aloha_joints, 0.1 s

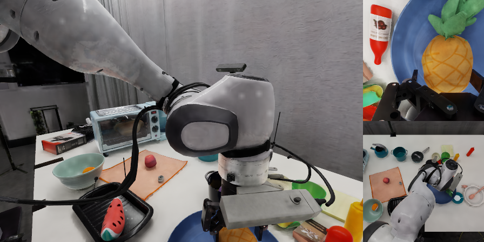R joints -14 42 -16 -92 16 132 -94, 612 -322 44, 0 1 -100, -84 55 0, 89. Camera 352 -493 408, 57 77 -29, 79 -61 -5
[-0.244, 0.731, -0.286, -1.612, 0.278, 2.311, -1.636, 1.00]

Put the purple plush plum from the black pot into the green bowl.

[-0.239, 0.717, -0.291, -1.615, 0.273, 2.299, -1.630, 1.00]
